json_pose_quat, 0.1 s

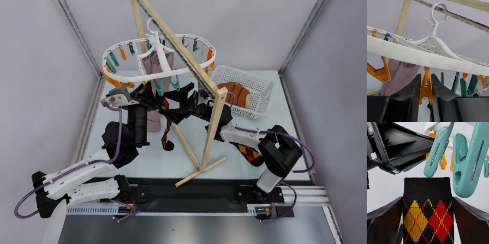R 242 98 390, 7 85 53, 100 -5 -6, 74. L 252 155 469, 94 3 33, -11 -92 39, 16. Camera -185 19 967, 51 2 -86, 1 -100 -2
{"right": {"position": [0.242, 0.098, 0.390], "rotation": [0.613, -0.369, -0.315, -0.623], "gripper": 0.074}, "left": {"position": [0.252, 0.155, 0.469], "rotation": [0.160, 0.563, 0.129, 0.801], "gripper": 0.016}}

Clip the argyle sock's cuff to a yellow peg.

{"right": {"position": [0.246, 0.100, 0.394], "rotation": [0.617, -0.381, -0.302, -0.619], "gripper": 0.033}, "left": {"position": [0.253, 0.152, 0.477], "rotation": [0.173, 0.550, 0.118, 0.808], "gripper": 0.000}}
